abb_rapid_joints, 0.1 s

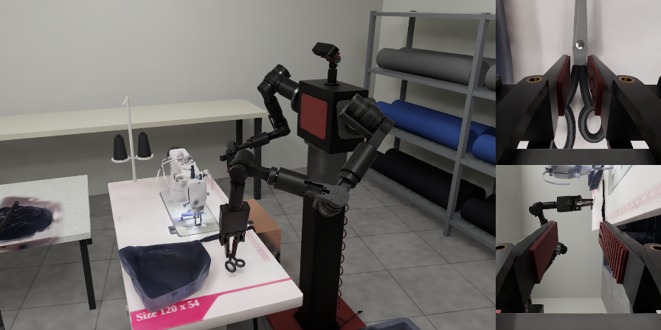R joints -125 86 117 -100 129 82 -18, 328 -244 125, 31 95 -1, 0 -1 -100, 44. L joints 47 64 -81 -71 -59 97 59, 532 384 43, -1 -30 -95, -100 1 0, 18. Camera 936 1678 870, -32 -88 -34, -94 34 0
T_ROB_R: MoveAbsJ [-125.2,86.3,116.8,-99.7,128.9,81.7,-18.2], vmax, fine, tool0;
T_ROB_R: g_MoveTo 43.6;
T_ROB_L: MoveAbsJ [46.6,64.1,-81.1,-71.1,-58.7,97.0,59.5], vmax, fine, tool0;
T_ROB_L: g_MoveTo 17.8;

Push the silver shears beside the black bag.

T_ROB_R: MoveAbsJ [-125.0,86.3,116.7,-100.2,128.8,81.7,-18.2], vmax, fine, tool0;
T_ROB_R: g_MoveTo 45.3;
T_ROB_L: MoveAbsJ [47.0,63.7,-81.6,-66.8,-58.4,94.1,63.3], vmax, fine, tool0;
T_ROB_L: g_MoveTo 0.0;
